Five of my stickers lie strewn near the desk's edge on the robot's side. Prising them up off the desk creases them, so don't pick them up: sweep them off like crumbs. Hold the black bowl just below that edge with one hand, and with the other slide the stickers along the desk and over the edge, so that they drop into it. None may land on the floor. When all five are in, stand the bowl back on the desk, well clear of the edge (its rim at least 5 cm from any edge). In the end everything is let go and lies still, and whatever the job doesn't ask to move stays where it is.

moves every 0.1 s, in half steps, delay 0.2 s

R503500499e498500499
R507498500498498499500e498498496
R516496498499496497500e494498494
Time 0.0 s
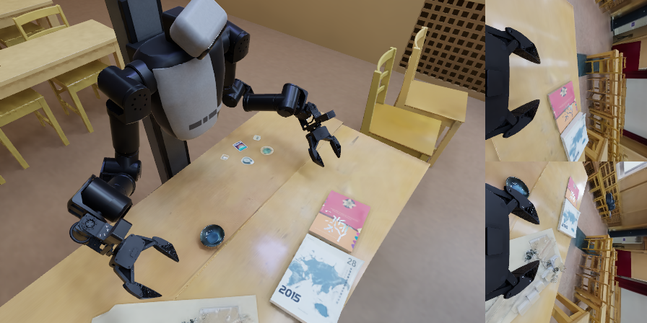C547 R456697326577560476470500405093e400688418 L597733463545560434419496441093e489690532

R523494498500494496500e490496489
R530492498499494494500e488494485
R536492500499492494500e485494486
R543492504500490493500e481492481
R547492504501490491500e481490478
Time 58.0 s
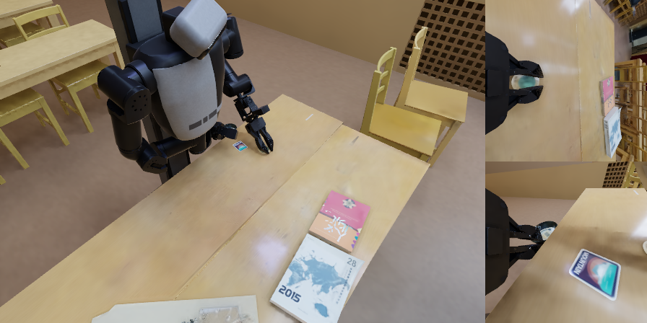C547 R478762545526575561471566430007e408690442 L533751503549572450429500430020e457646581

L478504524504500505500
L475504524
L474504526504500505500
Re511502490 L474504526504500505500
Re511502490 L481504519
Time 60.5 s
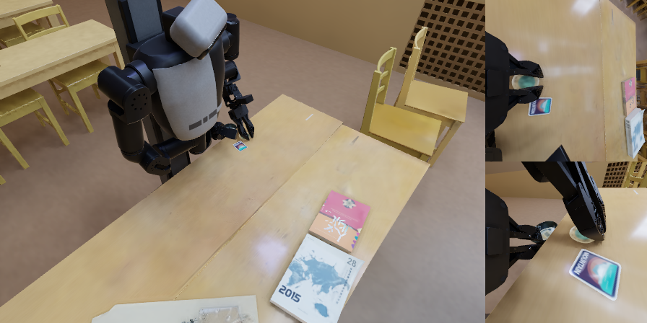C547 R478762545526575561471566431007e411690439 L510751527541582459429500430020e452624586

L473504528505500503500
L473504528505500503500
L471504526504500505500
L477504521
Re509502494 L479504522504500505500
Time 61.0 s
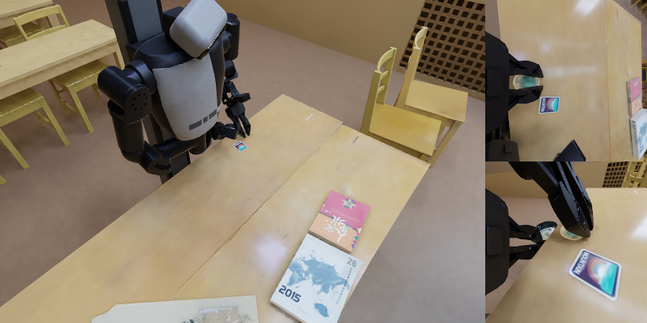C547 R478762545526575561471566431007e411690439 L505751531539583461429500430020e452620586

Re510502492 L475504527505500503500
L472502529505500503500
L477504521e507486504
L478504519502500504500e510488507
L474504521504502505500
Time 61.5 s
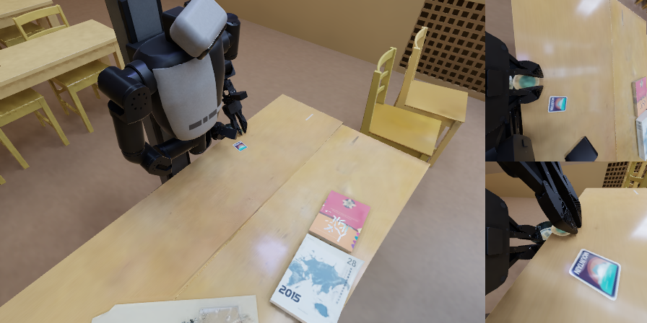C547 R478762545526575561471566430007e412690438 L501751536537585463429501430020e451617585

L470502528506500506500
L470502528504500505500
L473504528504500505500
L475504524
L477502521
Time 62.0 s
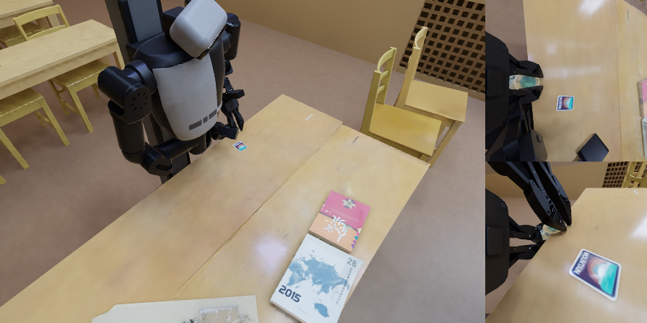C547 R477762545526575561471566431007e412690438 L496751541535587465429500430020e452614586

L477502521
L478502519502500504500
L478502519
L479502517
L483502515
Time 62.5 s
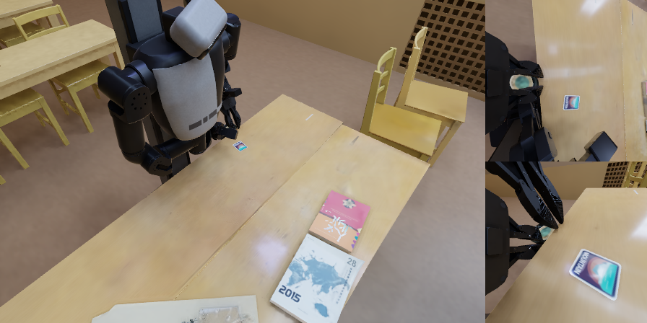C547 R477762545526575561471566431007e412690438 L492751545534588465429500430020e452612586

L490496508e509490504
L497490501e513486506
L500488496
L500488496
L504488498
